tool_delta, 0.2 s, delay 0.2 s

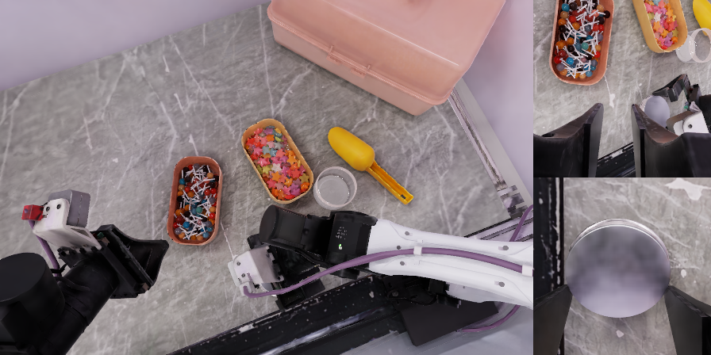R 24 692 -16, -47 82 -34, -43 13 89, 83. L -177 514 22, 26 65 72, 89 -45 8, 27. Camera 752, -1 97 24, 100 1 0

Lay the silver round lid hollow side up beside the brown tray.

R543506484507529536478 L480498508484482460499
